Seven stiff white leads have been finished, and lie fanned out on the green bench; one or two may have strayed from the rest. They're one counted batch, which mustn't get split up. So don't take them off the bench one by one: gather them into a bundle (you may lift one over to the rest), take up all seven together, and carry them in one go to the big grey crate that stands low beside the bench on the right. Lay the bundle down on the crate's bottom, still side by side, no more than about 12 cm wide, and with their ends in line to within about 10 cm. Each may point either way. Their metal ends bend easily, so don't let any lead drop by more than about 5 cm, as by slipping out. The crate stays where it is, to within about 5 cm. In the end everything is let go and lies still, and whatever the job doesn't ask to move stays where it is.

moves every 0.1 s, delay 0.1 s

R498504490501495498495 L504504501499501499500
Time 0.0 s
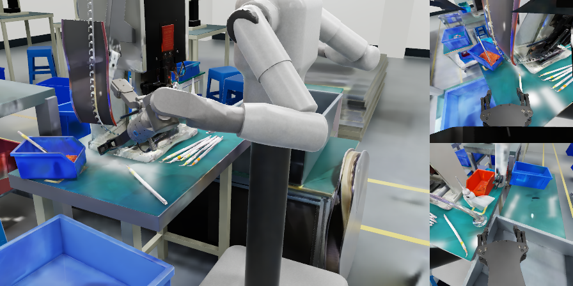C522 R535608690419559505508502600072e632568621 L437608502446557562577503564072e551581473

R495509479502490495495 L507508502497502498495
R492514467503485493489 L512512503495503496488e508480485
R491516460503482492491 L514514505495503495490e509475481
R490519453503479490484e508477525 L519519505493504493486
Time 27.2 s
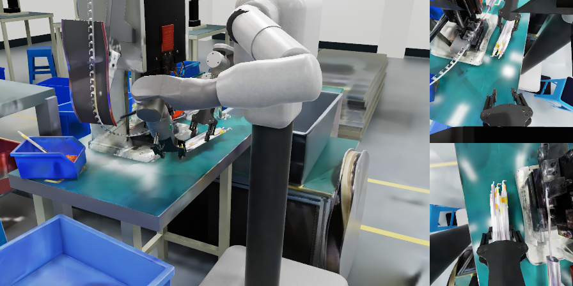C522 R491632582475589462416499554048e572595647 L473620518509577563599501485043e539547448

R537498555e554469540
R537499560
R537499562501503500500
R537500563501504499500
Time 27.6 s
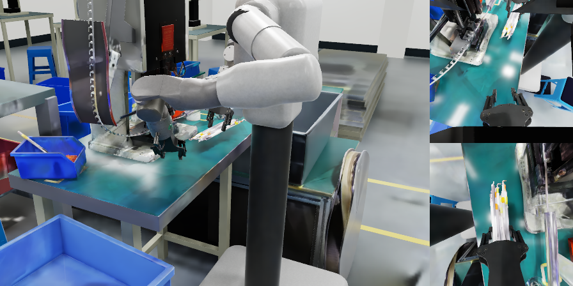C522 R506630603474589462416499554048e594582659 L473620518509577563599501485043e539547448

R536501564501504499500e553442519
R535502565501504499500e547437515
R537503567503504498500
R538504565502506498500
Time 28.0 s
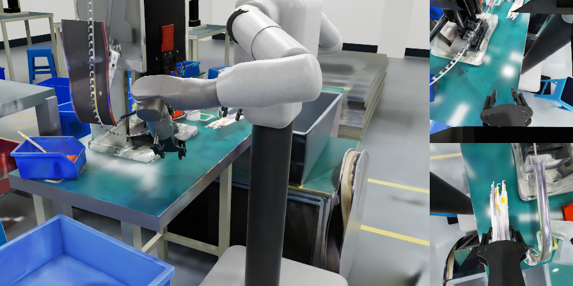C522 R519629628471588463418498558048e616562663 L473620518509577563599501485043e539547448

R539503563501507498500
R538502564500509498500e527476480
R537501564500511498500e521477484
R538502565501511498500
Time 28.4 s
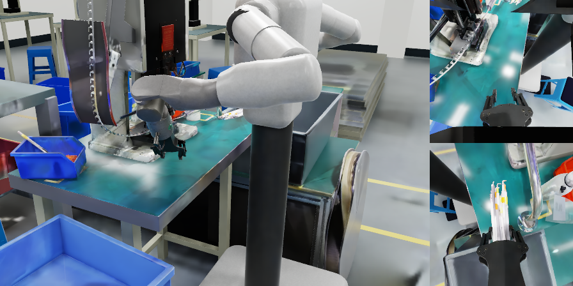C522 R534629653469588466424498565048e628551656 L473620518509577563599501485043e539547448

R537503563500513499500
R535504563500514499500e507486495
R534507562501516499500e504484502
R536511561501517498500
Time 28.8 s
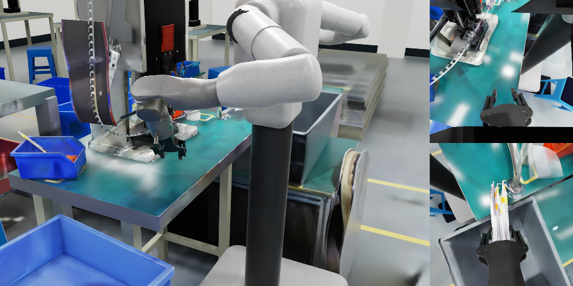C522 R548630678463589472437499577048e632547652 L473620518509577563599501485043e539547448

R531520551500516499500
R525527544500514500500
R516541528500511500500e490503514
R510552518500509500500e487507516
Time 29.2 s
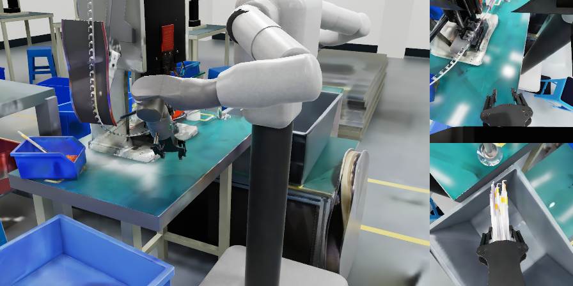C522 R559639697458589481455498589048e631548653 L473620518509577563599501485043e539547448

R508562505499506498500
R503566500499505499500
R500567498499503500500
R499567500499504500500
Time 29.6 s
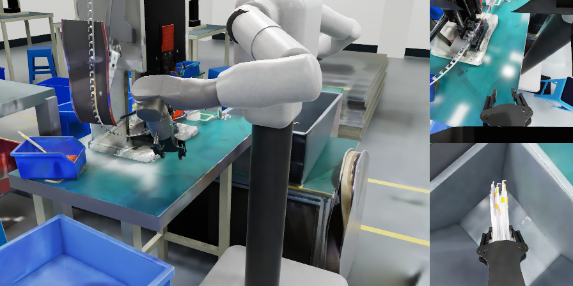C522 R562661700458589484462498593048e625553659 L473620518509577563599501485043e539547448

R497563500500505500500
R495560500500504501500
R496549500499503501500
R496540501500503500500
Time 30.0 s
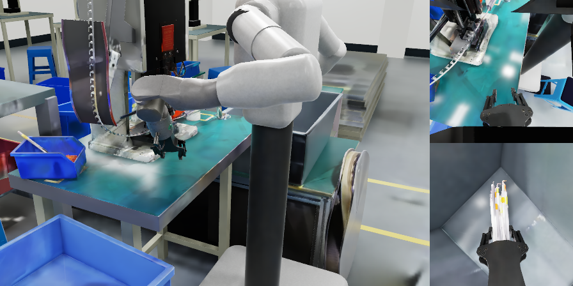C522 R563690700457589486467499594048e612572658 L473620518509577563599501485043e539547448

R496527502
R497518500
R498512501
R499509500
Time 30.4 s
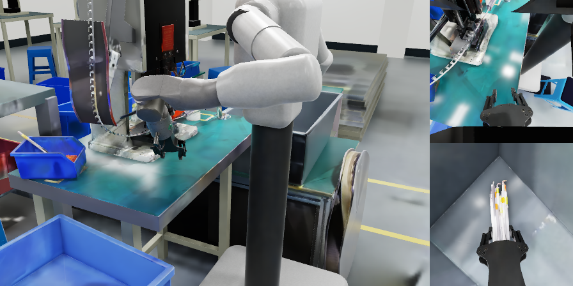C522 R562700700457589487468499595048e601581658 L473620518509577563599501485043e539547448

R499505499
hold
hold
hold
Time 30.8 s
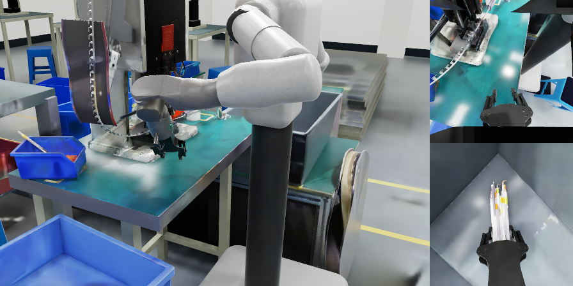C522 R562702700457589487469499595048e598582658 L473620518509577563599501485043e539547448

R501501499499500500526
R501501499499500500526
R500500500500500500518
hold
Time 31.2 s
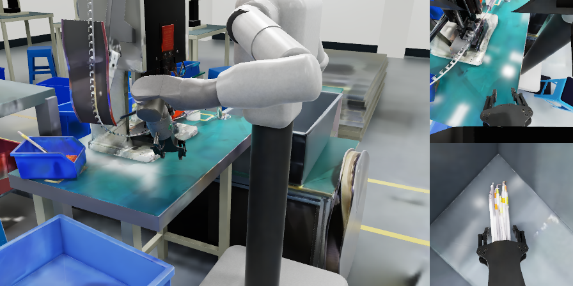C522 R561702700457589487469499595071e598582658 L473620518509577563599501485043e539547448

hold
hold
hold
R500494500
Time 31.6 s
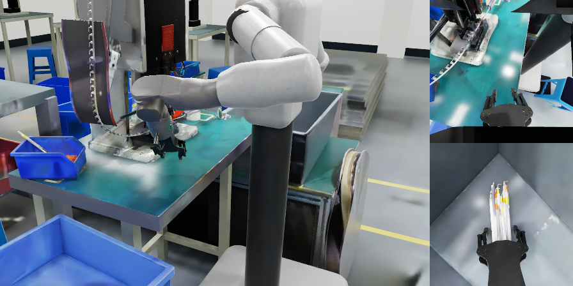C522 R562702700457589487469499595072e599582658 L473620518509577563599501485043e539547448

R500488500
R502477500
R503469500
R504458499
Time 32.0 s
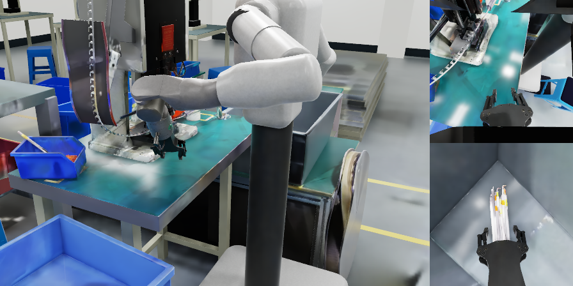C522 R561695700456589487469499595072e606577658 L473620518509577563599501485043e539547448

R505450497
R506445497
R507443496
R506444497
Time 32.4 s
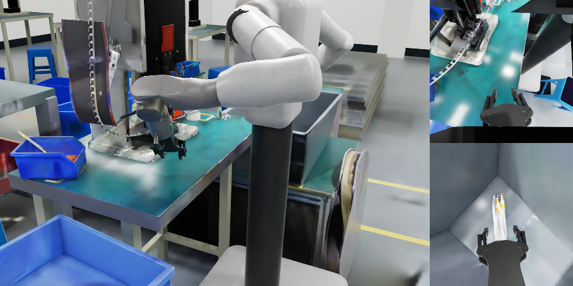C522 R562674700456589487470499595072e620562658 L473620518509577563599501485043e539547448

R506447497
R505458498
R504466499
R503482499
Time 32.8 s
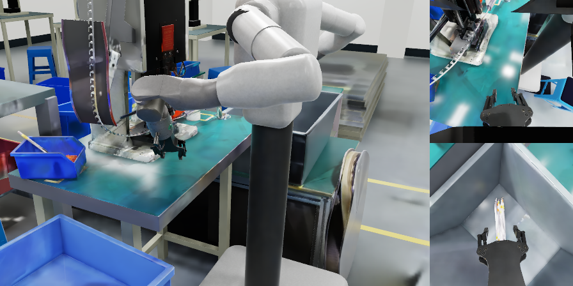C522 R563655700457589487469499595072e628549657 L473620518509577563599501485043e539547448

R502494499
hold
hold
hold
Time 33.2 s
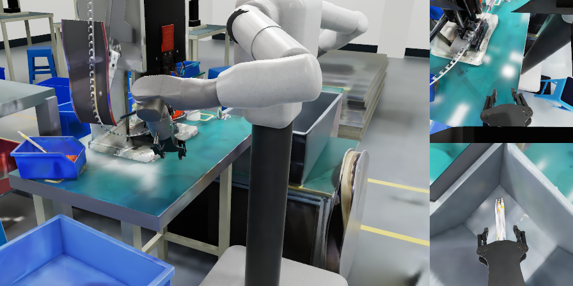C522 R563652699457589487469499595072e630547656 L473620518509577563599501485043e539547448

hold
hold
hold
hold
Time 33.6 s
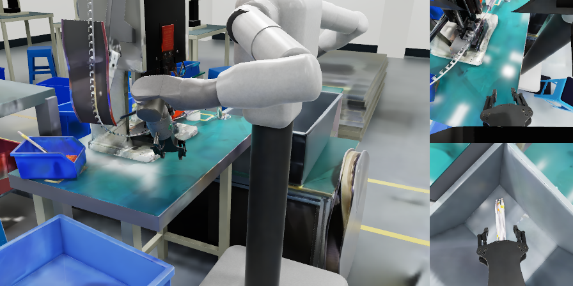C522 R564652699457589487469499595072e630547655 L473620518509577563599501485043e539547448

hold
hold
hold
hold
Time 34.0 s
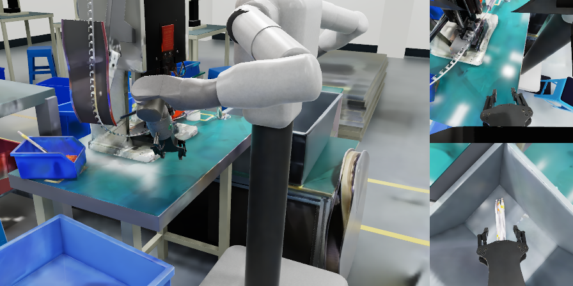C522 R563652699457589487469499595072e630547655 L473620518509577563599501485043e539547448

hold
hold
hold
hold
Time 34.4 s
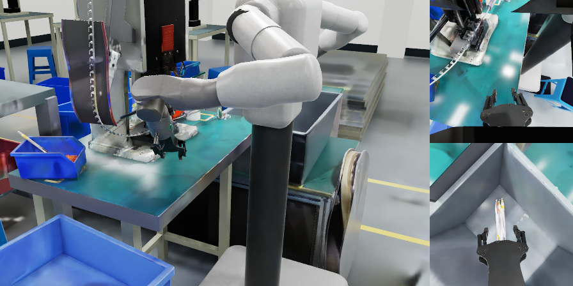C522 R563652699457589487469499595072e630547655 L473620518509577563599501485043e539547448

done
